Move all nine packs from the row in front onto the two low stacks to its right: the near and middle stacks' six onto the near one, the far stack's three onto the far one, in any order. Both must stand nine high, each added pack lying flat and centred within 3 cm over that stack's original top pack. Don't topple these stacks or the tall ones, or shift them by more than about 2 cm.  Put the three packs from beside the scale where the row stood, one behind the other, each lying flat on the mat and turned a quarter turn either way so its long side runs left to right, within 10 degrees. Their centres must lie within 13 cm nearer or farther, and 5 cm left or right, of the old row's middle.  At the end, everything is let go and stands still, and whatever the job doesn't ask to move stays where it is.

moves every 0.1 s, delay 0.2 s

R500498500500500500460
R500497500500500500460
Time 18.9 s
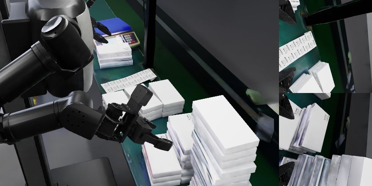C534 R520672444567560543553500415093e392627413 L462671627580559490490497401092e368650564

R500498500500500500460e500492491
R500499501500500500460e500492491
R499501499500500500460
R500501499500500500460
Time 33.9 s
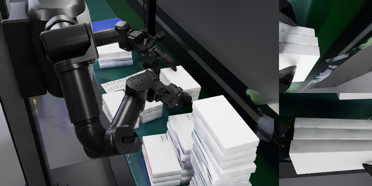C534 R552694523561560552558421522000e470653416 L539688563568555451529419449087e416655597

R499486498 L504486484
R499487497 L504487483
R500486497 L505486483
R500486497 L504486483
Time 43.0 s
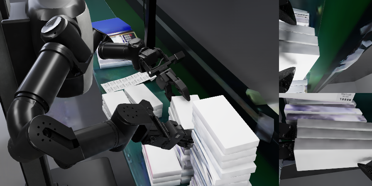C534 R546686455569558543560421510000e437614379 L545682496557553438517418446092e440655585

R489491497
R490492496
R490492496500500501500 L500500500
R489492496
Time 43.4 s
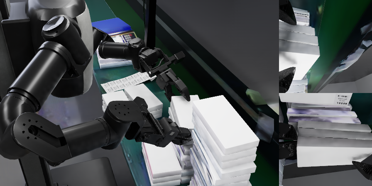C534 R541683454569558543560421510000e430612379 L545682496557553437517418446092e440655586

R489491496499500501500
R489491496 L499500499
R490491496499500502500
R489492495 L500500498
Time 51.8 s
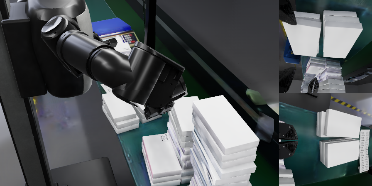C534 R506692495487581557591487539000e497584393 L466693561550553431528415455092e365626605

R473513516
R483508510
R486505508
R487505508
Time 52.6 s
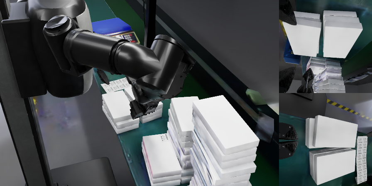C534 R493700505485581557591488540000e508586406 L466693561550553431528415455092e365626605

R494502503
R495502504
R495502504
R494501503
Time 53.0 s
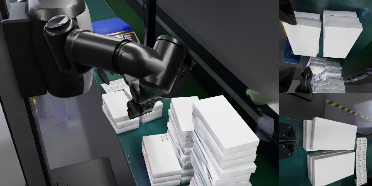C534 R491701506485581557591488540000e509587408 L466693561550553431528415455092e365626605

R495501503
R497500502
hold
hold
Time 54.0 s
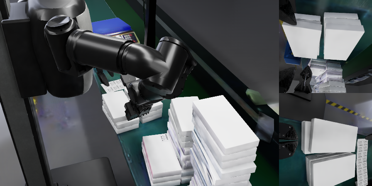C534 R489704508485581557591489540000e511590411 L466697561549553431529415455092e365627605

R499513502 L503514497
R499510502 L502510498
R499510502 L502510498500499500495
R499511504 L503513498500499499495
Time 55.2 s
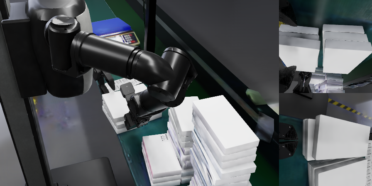C534 R488719510485581557591489540000e514601419 L467713559550553431528415455087e369635602

R498513504 L504513495
R498508503 L503508496
R498506505 L504503494
R497505509 L506502493
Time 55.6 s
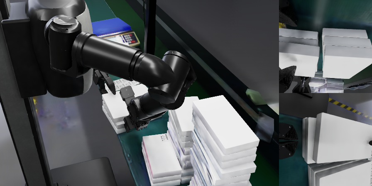C534 R487724511485581557591489540000e515604422 L467718557550553431528415455087e371637600

R495503511 L506501492
R495501510 L506500492
R496500510 L505500492500500500495
R495499511 L505500492500500500495
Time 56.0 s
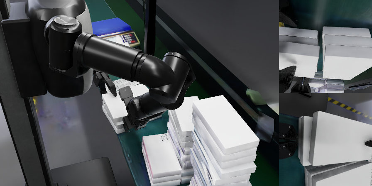C534 R486725515485581557591488540000e516606424 L468719555550553431529415455087e372639599

R496498508 L504499495500499499494
R500500500500500500500 L500500500500500500494
R500500500 L500500500500500500495
L500500499500500500495
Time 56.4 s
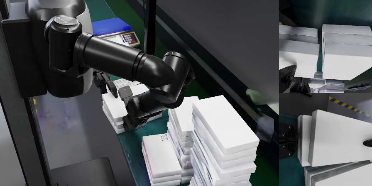C534 R486726515486582556591488540000e516607426 L469719553550554432529416455084e372640598

L501500499500500500507
hold
R499498503 L501500498
R498498504 L502499496
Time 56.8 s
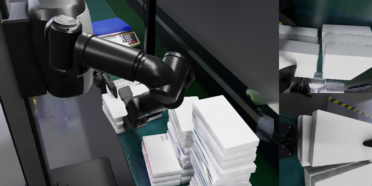C534 R486726515486581556591488540000e516607426 L469719553550553432529416455084e372640598

R497497505501499501500 L503498495
R497496507 L504498494500499499500
R497495507 L503498495
R497495506 L503497495
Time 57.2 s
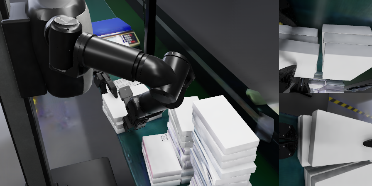C534 R486726515485582556591489540000e516607426 L469719553550554432530416454085e372640598

R498489505 L503491494
R498484504 L504486492
R498480503 L504482492
R497484504 L502485492
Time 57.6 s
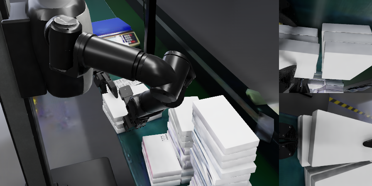C534 R486725515485582555591489540000e516606426 L470718553550555433530416454085e371640598

R497484504 L502485492
R497481503 L502483491
R498479503 L503481491
R497483504 L502485492
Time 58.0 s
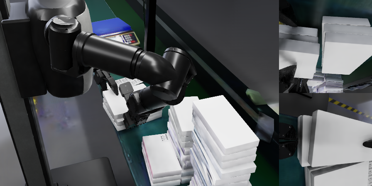C534 R487720513485582555591489540000e516602423 L471713552551555434530416454085e370639598

R496490506 L501491494
R495493506 L500495495
R495494506 L500495495
R496494506 L500495495
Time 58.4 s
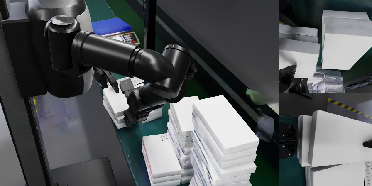C534 R487717513485582555591489540000e515599421 L471710551551555434530416454085e369638598

R496494506 L501495494
R496494507 L501495495
R496494507 L501495495
R496494507 L501495495
R496494507 L501495495
R497494506 L501496495
R497494506 L501496495
R496495506 L501496495
R496495506 L501496495
R498491502 L503492491
R500487497 L505489487498502499500
R501486495 L507487484
R501486495 L507487484
R501486495502501501500 L506487484
R501486495 L507487484499501499500
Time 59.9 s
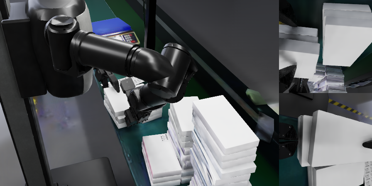C534 R488714509485582555591489540000e514596417 L473707548550555433529416454085e370639598

R501486495 L507487484
R500488498 L506489487498502499500
R500488498502500500500 L506489487
R500486496 L506488486
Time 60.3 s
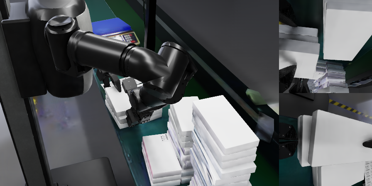C534 R490711505486582555591489539000e511593411 L475704544549555432529416453085e370640597

R500486495502501501500 L506487484
R501486495 L507487484499501499500
R501486495 L507486484
R501485496 L507486485498502499500
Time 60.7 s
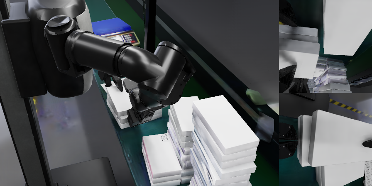C534 R492708501487582556592489538000e508590406 L477701540548555432528416453085e372641597

R500485495502501500500 L506487485
R499488498 L505489487
R499489497 L505490486
R501489494 L507490484499501499500
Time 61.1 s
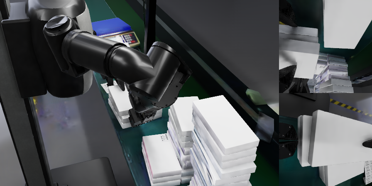C534 R494704497488582556592489536000e504588400 L479697536547555431528416453085e374643597

R502489493502501501500 L507490482
R502489494 L507490483498502499500
R501489494 L507490483498502499500
R501489494 L508490483
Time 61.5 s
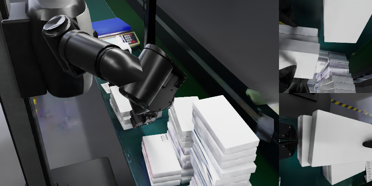C534 R495702493488582556593489536000e499587395 L481695532547555431527416452085e376644596

R501489494502501501500 L507490483
R500490498 L505491486498501499500
R500493497 L505493486
R501494494502501500500 L507495483498502500500
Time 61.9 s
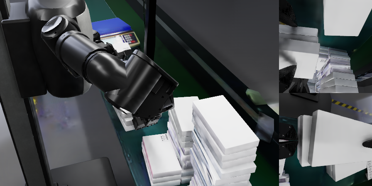C534 R497699488488582556593490535000e491587389 L484693527546555430526416452085e379647595

R502495493 L508495481
R502495493 L508496482
R502495493 L507496481498502499500
R502496494503502501500 L507496482
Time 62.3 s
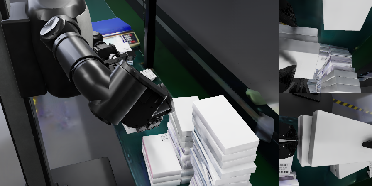C534 R499699483489582556594489534000e482591383 L487692522545555429526416452085e383650593

R504495495503503500500e457533489 L508496482
R503495497503502500500e478513496 L506495485
R501496496 L505496484498502500500
R499497494502501501500 L506497483
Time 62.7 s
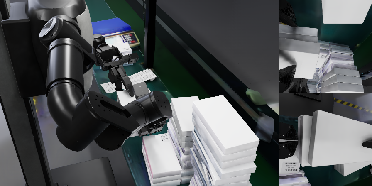C534 R502699478491582557594489532000e466603378 L489692517544554429525416451085e386653591

R500497492 L507497481
R500497492 L507497481498502500500
R501497493502500501500 L507497481
R501497493 L507497482499502499500
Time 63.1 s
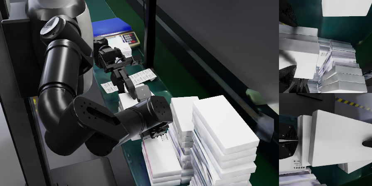C534 R504699473492582557595489530000e460605377 L492692513543554428524416451085e389655589

R500497493502501501500 L506497481
R499497496 L505497484
R499497496 L505497484498502500500
R500497494502500500500 L506497483
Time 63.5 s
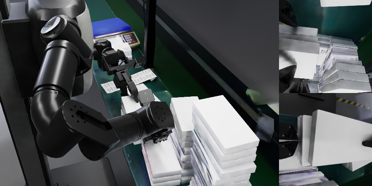C534 R506699467493582557595489528000e455607376 L495692507542554427523416451085e394658585

R500497493e487506500 L506497482
R500498493502501501500 L506497481499502500500
R502498493 L507497481
R502497493 L507496481
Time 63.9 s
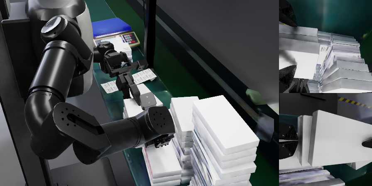C534 R507699462493582557596489527000e451608376 L497693503541554427523416450085e398660582

R501497493502500501500 L506497481498502500500
R500497496 L505497484
R500497496502501501500 L505497484
R500498494 L505497483499502499500
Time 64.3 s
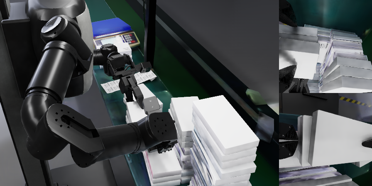C534 R510699457494582557596489526000e449608376 L500693498540554426522416450085e402662579

R501498493 L506497482e513502497
R501498493502501501500 L506497481498502500500e514502499
R501498493e492505501 L505497481
R501498493 L506497481499502500500
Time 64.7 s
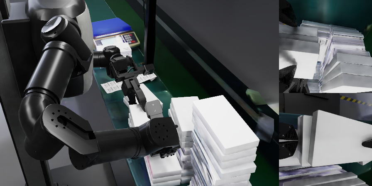C534 R512699452495582557596489525000e448609376 L503693493539554426521416450085e406663577

R503497494502501500500 L507496482
R502497496 L505496484
R501497497 L504497485498502500500e512499503
R500498497 L504497485e513499505
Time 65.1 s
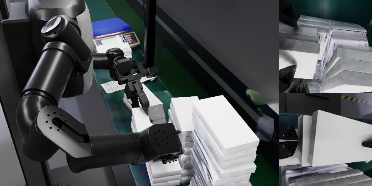C534 R514699447496582557597489523000e446610377 L505693488537554425520416449085e411663576

R500498499 L503497486
R500497499502500500500 L502496487
R500497499 L503496487
R500497500 L503496488499502499500e510499503
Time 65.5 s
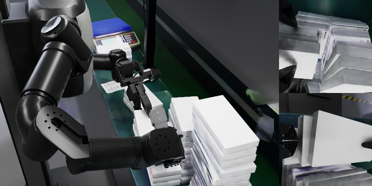C534 R515700444496582557597489522000e446610377 L507693485536554424520416449085e414663576

R499498501502500501500 L502497488e511498506
R498498502 L501496490
R499497502 L500496490
R499497502 L500496490
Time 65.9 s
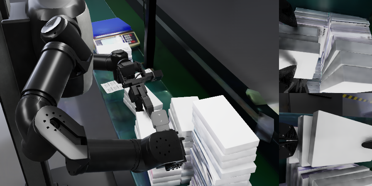C534 R516700441497582557597489521000e445610377 L509693482536555424519416449085e418663577

R500497502 L501496490
R500497503502501500500 L501496490e509498504
R500497503 L502496491e510497506
R499497503 L500496491
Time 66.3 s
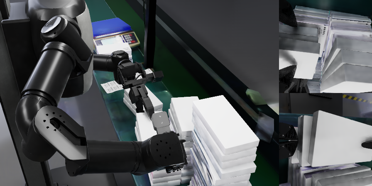C534 R516700439497582557597489521000e445610377 L510694480536554424519416449085e419663576

R499498503 L499496490
R499498503 L500496490498502500500
R499497503 L501496490
R499497503 L501496491
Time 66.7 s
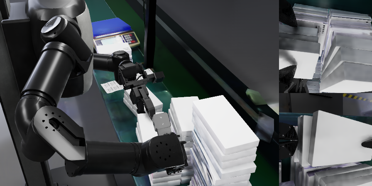C534 R517700438497582558597489520000e445610377 L510694479536554424519416449085e421662578

R499497503 L500496490e508498503
R500497503 L500496491e509497504
R499497505 L499495493
R498497506 L499495494
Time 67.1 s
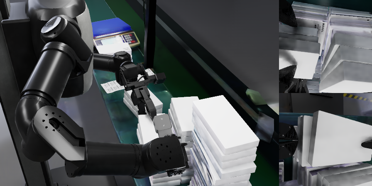C534 R518700436498582557597489520000e445610377 L511694478535554424519416449085e423662578

R497498507 L499496494
R497498507 L499496494
R497498507 L498496494
R497497507 L498496494
R497497507 L499496494
R497497507 L499495494
R497497507 L498496494
R497498507 L498496494
R497498507 L499495495
R497497507 L499495495
R497497507 L498496494
R501502507 L502499494
R504506507 L505503495500500500500
R506508507503499500500 L506504494
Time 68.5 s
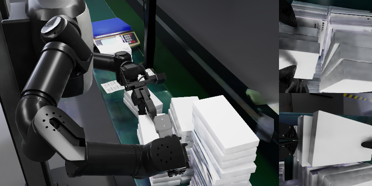C534 R518700436497582558597489520000e446610377 L511694477535554424519416449085e425662579

R507508507504499500500 L506504494
R503507507503499500500 L504504494
R500505506 L501503494e506498504
R498505506 L499503493e505498505
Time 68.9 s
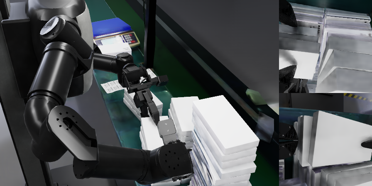C534 R521704436497581559597488520000e451610377 L514697477535555425520417448085e426661578

R497505507 L498503494
R499503501 L500500494499501499514
R500500496 L502499495499500499505
R500494494 L500495499
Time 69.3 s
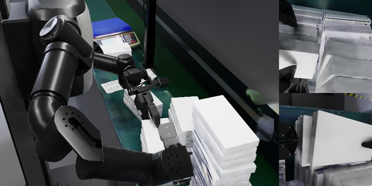C534 R522707436498581559597488520000e453611377 L515700477535555425519417448085e428661580

R500491492 L499491504e501497508
R500489491 L498490507e501496511
R499489491 L498492510
R500491493 L499494508
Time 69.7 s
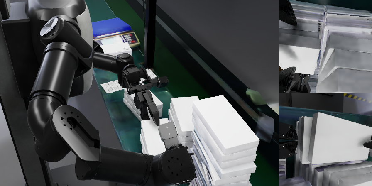C534 R522704435497580560597487522000e453611377 L514697476535553423519415450091e428660580

R498492494 L500492508
R497491495 L500490509
R497489495 L500489509
R497489495 L500489509
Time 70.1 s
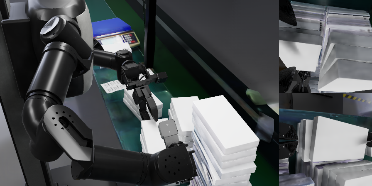C534 R521699432497580560597487522000e449610377 L512692479535554423518416449090e427659584

R497490495 L499489509
R497490495 L500489510
R498493496 L501493508
R499498497 L502498505
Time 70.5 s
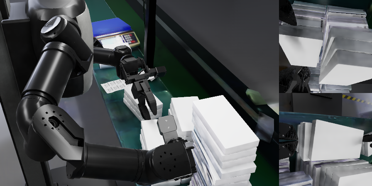C534 R520694431497580560597487522000e446610377 L511687481535554423518416449090e426659586

R498501498 L502501503
R498502498 L502502503
R499502498 L502502503
R499502498 L501502502
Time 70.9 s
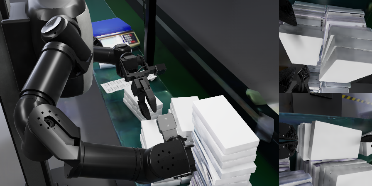C534 R520692430497580561597487522000e445610377 L511686482535554423518416449090e426659587

R499502499
R499502499
hold
hold
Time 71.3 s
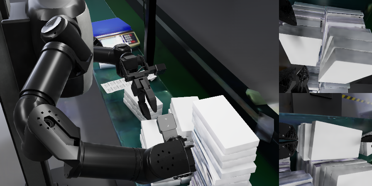C534 R520692430497580560597487521000e445610377 L511686483536554424518416449090e426659587

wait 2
L501501503e499500501
L502504513499498501500e493500504
L504507527497495502500e484499508
L504511542496493503500e476498512
L503513555497491503500e469496515
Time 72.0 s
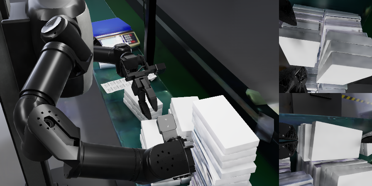C534 R520693430497580560597488521000e444610377 L512687486537553424520415451090e423658588

L501515567497490502500e464493517
L495514575497490501500e460490519
L490515583499489502500e458485521
L485511585500489501500e458481522
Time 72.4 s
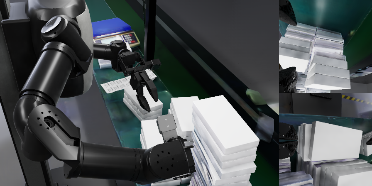C534 R520693430497580560597488521000e444610377 L513692509544550426528414458090e411656594

L480505584501491500500e459477522
L475500580503493500500e463474521
L474494575503495499500e467472520
L474488565503497498500e472471519
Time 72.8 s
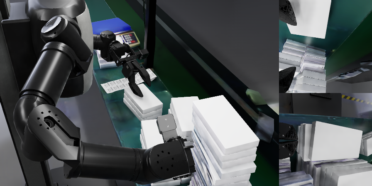C534 R520693430497580560597488521000e444610377 L506695543553551432534414462090e395648603

L477486556504498498500e477471517
L480484544504499498500e482474514
L483484534503500499500e486478511
L487486522e491483508
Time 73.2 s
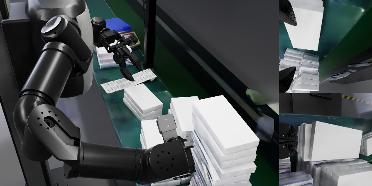C534 R520693430497580560597488521000e444610377 L496690568557552437533415460090e384637610

L493492513e495490505
L497497504e498496502
hold
hold
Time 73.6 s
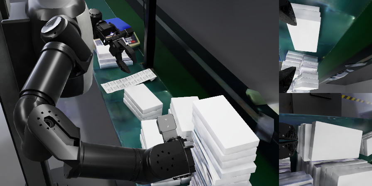C534 R520693430497580560597488521000e444610377 L492686576558553438533416458090e381631614

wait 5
R499479504
R497458509499499499500
R496466522498496496500
R492486532498495494500
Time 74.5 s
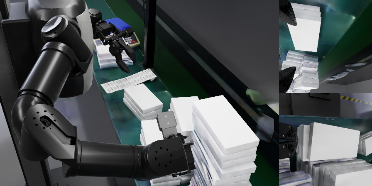C534 R519688431496580560597489521000e442609377 L492686576558553438533415458090e380631614

R488495535498494495500
R488496535498494495500
R489497535498495495500e497506502
R487498536498495496500e499507502
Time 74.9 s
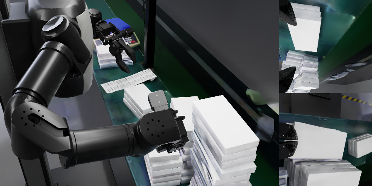C534 R516681443498582557595483527000e439608377 L492686576558553438533415458090e380631614

R489497537499495495500
R489496537499494495500
R488497536498495496500
R488497537498495496500
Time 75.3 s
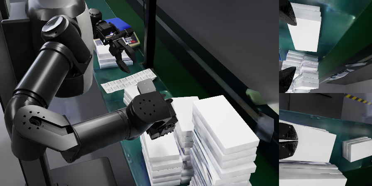C534 R511681457500584555592478533000e439610377 L492686576558553438533415458090e380631614

R487497537499495496500
R488497536499495496500e524500500
R489498537499495496500
R491498538499495496500
